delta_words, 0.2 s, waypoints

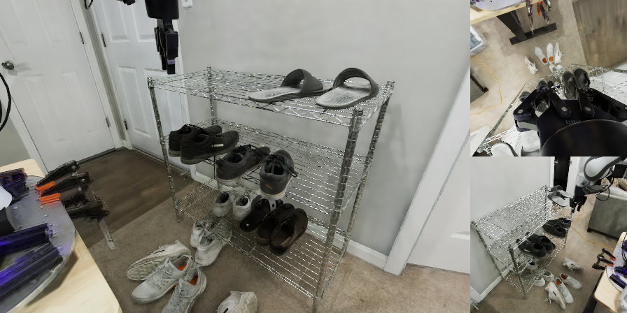R -182 75 657, -8 100 6, -47 -9 88, 48. Camera 316, -1 47 88, 100 3 0

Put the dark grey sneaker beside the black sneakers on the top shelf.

R right 16 down 31 cw 9 close 1
